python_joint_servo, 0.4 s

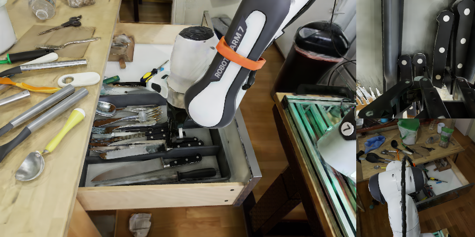R joints -2 28 -2 -141 24 173 -40, 481 -63 58, 10 2 -100, -21 98 0, 26. Camera 496 359 630, -4 -66 -75, -100 -1 6
arm.servo_j([-0.034, 0.488, -0.042, -2.453, 0.412, 3.026, -0.696])
arm.gripper.move(0.026)

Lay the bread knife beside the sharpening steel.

arm.servo_j([-0.034, 0.489, -0.042, -2.453, 0.413, 3.027, -0.696])
arm.gripper.move(0.000)
